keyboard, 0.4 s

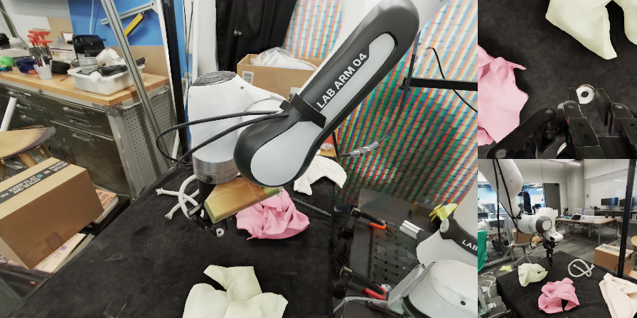R -31 441 356, 0 100 0, -83 0 -56, 20. Camera 540, 2 56 83, 100 -4 0

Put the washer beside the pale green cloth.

> a15 f30 s9 x1
